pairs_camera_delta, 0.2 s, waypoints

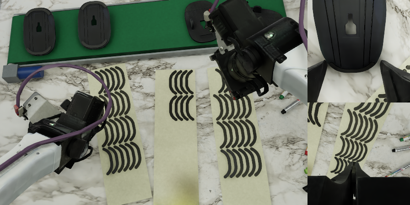R 173 -26 767, -4 8 100, 91 -40 7, 0. L -202 97 884, -39 -4 92, 62 -75 24, 87. Camera 852, -9 -38 -92

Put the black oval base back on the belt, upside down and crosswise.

R: position x=-1 y=+1 z=+1 rotation rx=-0.4 ry=-0.1 rz=+0.1 | L: position x=-4 y=+0 z=+3 rotation rx=-1.0 ry=-0.1 rz=+0.1 grip=+1
